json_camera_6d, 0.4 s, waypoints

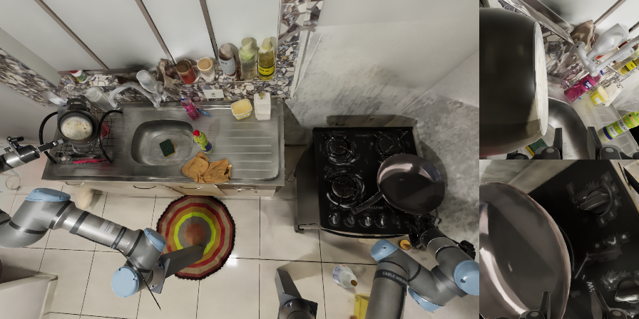R 694 245 862, 25 -23 94, -32 90 31, 40. L -907 -92 1104, 81 -45 37, 48 16 -86, 25. Camera 1118, -10 -29 -95
{"right": {"position": [0.694, 0.245, 0.862], "rotation": [0.915, 0.376, -0.148, -0.319, 0.896, 0.307], "gripper": 0.040}, "left": {"position": [-0.907, -0.092, 1.104], "rotation": [-0.330, -0.877, -0.350, 0.479, 0.164, -0.862], "gripper": 0.025}}

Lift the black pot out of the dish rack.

{"right": {"position": [0.694, 0.246, 0.862], "rotation": [0.915, 0.376, -0.148, -0.320, 0.897, 0.306], "gripper": 0.040}, "left": {"position": [-0.984, -0.039, 1.220], "rotation": [-0.512, -0.770, -0.381, 0.456, 0.132, -0.880], "gripper": 0.026}}
